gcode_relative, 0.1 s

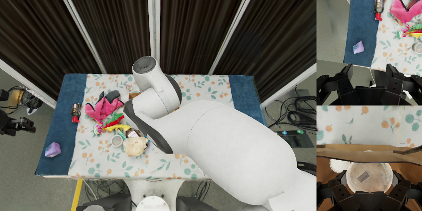R 493 -15 180, 2 -10 -99, 19 -98 10, 78. L 324 457 321, 0 0 -100, 20 -98 -1, 62. Camera 189 -44 900, 40 4 -92, 5 -100 -2

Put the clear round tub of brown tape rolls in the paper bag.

T1 G91 G1 X-0.2 Y0.0 Z-7.3 A0.0 B0.0 C0.0 S37.9
T2 G91 G1 X0.0 Y0.0 Z0.0 A0.0 B0.0 C0.0 S61.4
